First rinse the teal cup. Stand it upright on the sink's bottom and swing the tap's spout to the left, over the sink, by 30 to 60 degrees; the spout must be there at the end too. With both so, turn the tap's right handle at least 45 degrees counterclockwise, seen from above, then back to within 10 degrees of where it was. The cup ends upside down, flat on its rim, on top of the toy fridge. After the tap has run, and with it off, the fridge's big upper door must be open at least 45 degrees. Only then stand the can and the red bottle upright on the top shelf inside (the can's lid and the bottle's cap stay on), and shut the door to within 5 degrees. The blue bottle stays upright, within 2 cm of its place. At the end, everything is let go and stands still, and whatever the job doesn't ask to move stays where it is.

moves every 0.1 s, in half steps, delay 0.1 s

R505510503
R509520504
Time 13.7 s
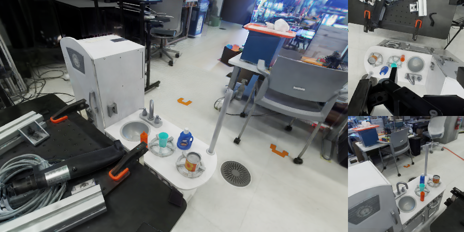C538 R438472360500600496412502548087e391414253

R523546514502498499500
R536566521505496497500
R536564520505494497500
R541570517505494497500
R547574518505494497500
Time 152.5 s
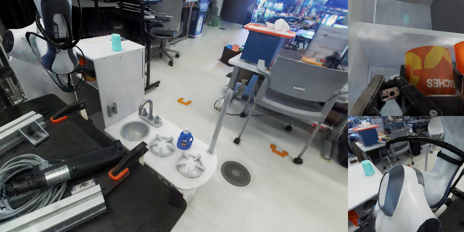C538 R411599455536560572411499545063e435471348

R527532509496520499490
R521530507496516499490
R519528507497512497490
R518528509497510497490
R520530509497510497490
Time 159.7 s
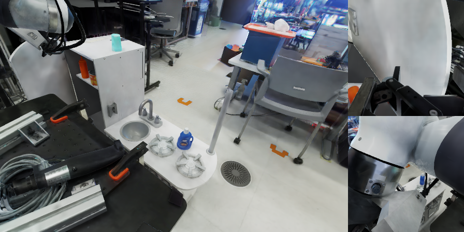C538 R367567431446578531419441507079e466473328

R507514514
R506510516
R506506518
R506506518
R506504518
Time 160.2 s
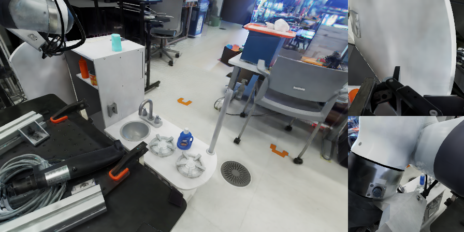C538 R367569430446579530419442507079e465473329

R504504516
R503504511
R500502506
hold
hold
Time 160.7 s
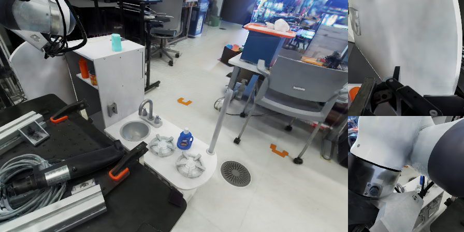C538 R368570433446579531419442508079e465475329

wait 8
R507496498501498496500
R513496497503496495500
R531492493509492488500
R548490491513490483500
R567486488519484476491
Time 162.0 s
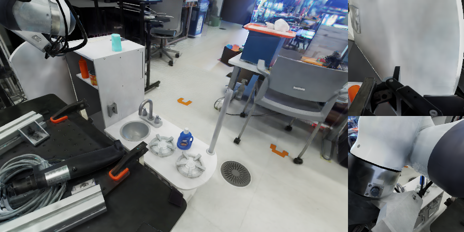C538 R368570433447579531418443504079e465475329

R581482481522480470491
R587482481523476465488
R592486480522474462495
R587486483521472460491
R581488483521470460495
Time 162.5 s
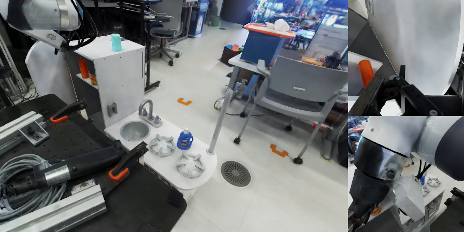C538 R380566434455581537411457485064e467469325

R573488488519468459490
R571488489517466459495
R568488492514464460491
R567488496514464460495
R565488504512464460493e491458485
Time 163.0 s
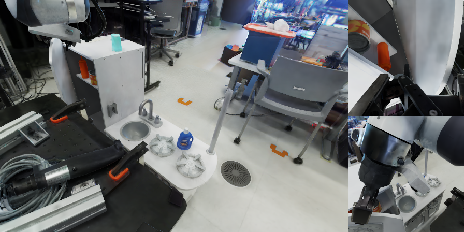C538 R390565435465585540410481461051e468464322

R565488510512464460500e488462489
R565488519512464460500
R566488523510464461500
R549490517505474470500
R545492520504478474500
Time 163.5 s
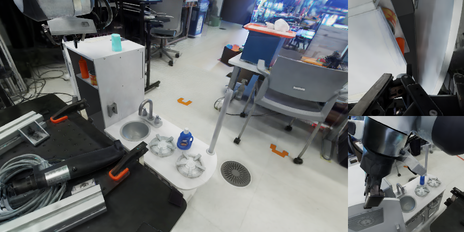C538 R400563438474588540420504440046e467460321

R538492520502478476500
R536492521502480478500
R527494517501486482500
R523494514500488485500
R519494513499488487500
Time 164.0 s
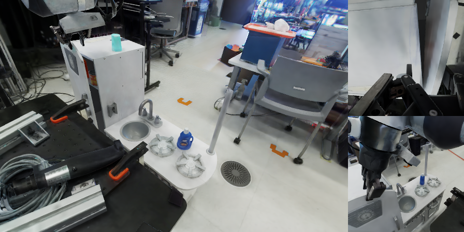C538 R405563442480590540429515431046e466460321

R521494514499488487500
R521494514499490487500
R521496514499490487500
R519496513499492489500
R515496508498494493500
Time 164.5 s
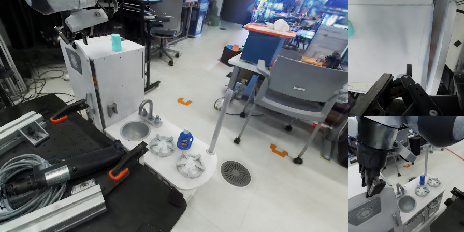C538 R408563444484590539436521426046e466460322

R511496505
R508498502
R506498500
R504498499
R504498499
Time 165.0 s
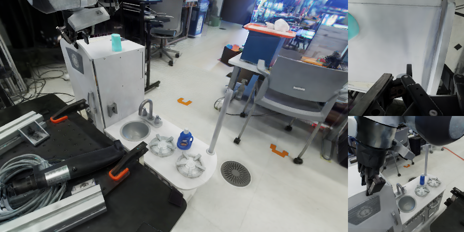C538 R409562445485591539438522425046e465460322

hold
hold
hold
hold
hold
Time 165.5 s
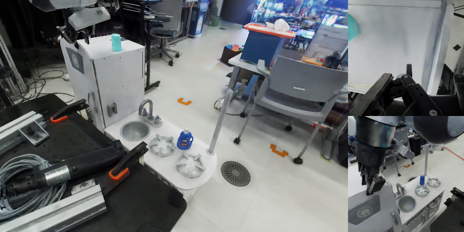C538 R409562445485591538438521424046e465460322

R500492500
R498486500
R499466498
R498448493
R511422482500500498514
R522404470500500498514
R542388455500500498538
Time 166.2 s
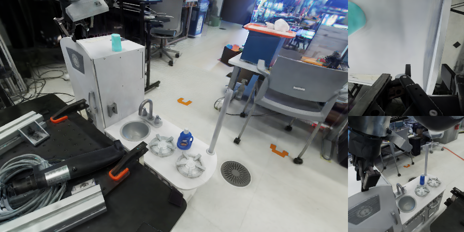C538 R408554446484591538438521425053e465457320

R558382441499500498529
R547420444499500498527e503434424
R532460455499500496521e497450448
R513494466499500496512
R498506477
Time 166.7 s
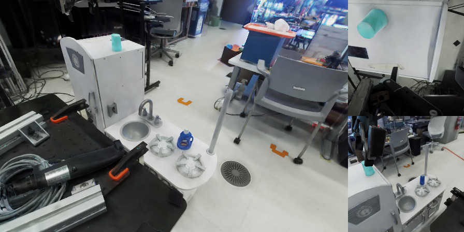C538 R416536441485591539438522425086e467448310

R496506483
R499504487
R502502490
R505500495
R505498497
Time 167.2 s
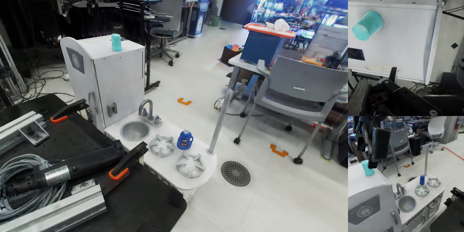C538 R415537439485591538439522424088e466446309

hold
hold
hold
hold
hold
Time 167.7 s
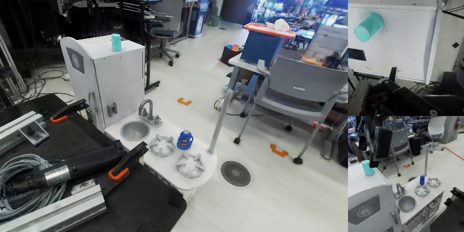C538 R416537439486591539438522425088e466445308

hold
hold
hold
hold
hold
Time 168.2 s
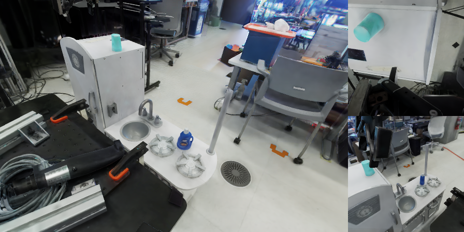C538 R416537439486591539438522425088e466445308

hold
hold
hold
hold
hold
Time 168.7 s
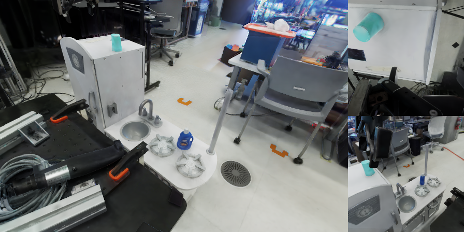C538 R416537439486591539438522425088e466445308

hold
hold
hold
hold
hold
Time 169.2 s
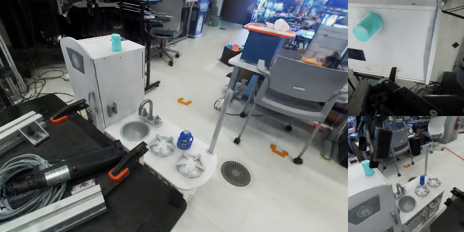C538 R416537439486591538438522425088e466445308

done
